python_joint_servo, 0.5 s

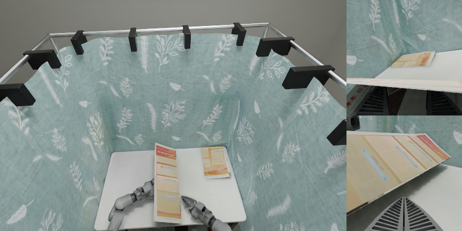R joints -111 -20 -6 -129 2 -12 24, 407 -21 28, 72 62 -32, 66 -75 2, 0. L joints 76 37 7 -92 -18 -16 -52, 513 81 86, 47 -86 -18, -87 -42 -27, 79. Camera -44 45 1291, 70 -3 -71, -6 -100 -2
right.servo_j([-1.930, -0.353, -0.111, -2.252, 0.042, -0.214, 0.419])
right.gripper.move(0.000)
left.servo_j([1.333, 0.652, 0.129, -1.611, -0.318, -0.272, -0.904])
left.gripper.move(0.079)

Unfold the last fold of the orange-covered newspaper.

right.servo_j([-1.905, -0.340, -0.197, -2.220, -0.058, -0.075, 0.355])
left.servo_j([1.359, 0.702, 0.072, -1.696, -0.372, -0.203, -0.922])
left.gripper.move(0.080)
